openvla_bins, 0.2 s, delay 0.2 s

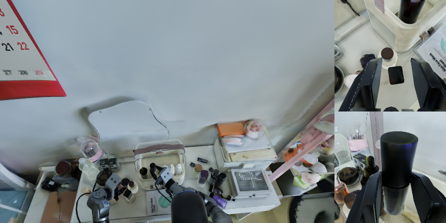R -70 294 892, -73 -45 51, 68 -56 48, 30. L -219 365 867, 45 3 89, 79 44 -41, 33. Camera 1107, -1 -65 -76

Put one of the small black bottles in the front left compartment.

128 129 133 129 128 128 0 99 146 132 113 121 140 99
